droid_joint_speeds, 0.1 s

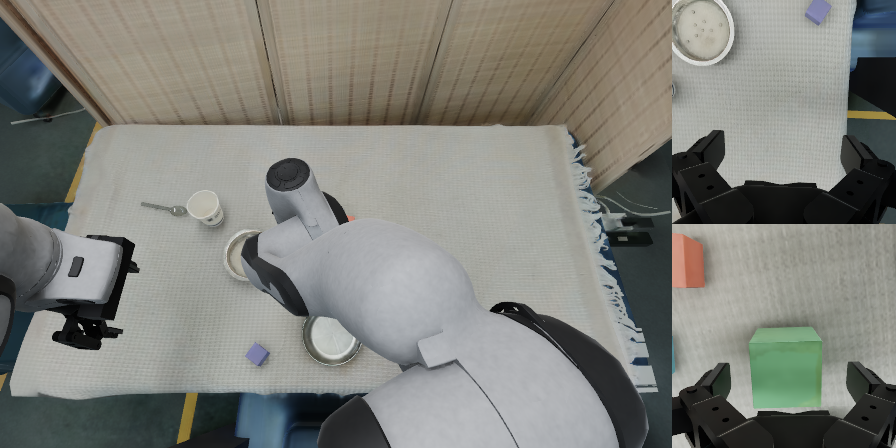R joints 17 30 10 -116 -10 146 86, 533 22 50, 0 -1 -100, -99 12 -1, 85. L joints 1 -41 0 -153 0 113 45, 332 256 318, 2 -1 -100, -100 -2 -2, 85. Camera 240 -74 858, 40 3 -91, 7 -100 0

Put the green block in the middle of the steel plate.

[0.01, 0.04, -0.01, 0.01, 0.00, 0.03, 0.02, 0.00, 0.00, 0.00, 0.00, 0.00, 0.00, 0.00, 0.00, 0.00]
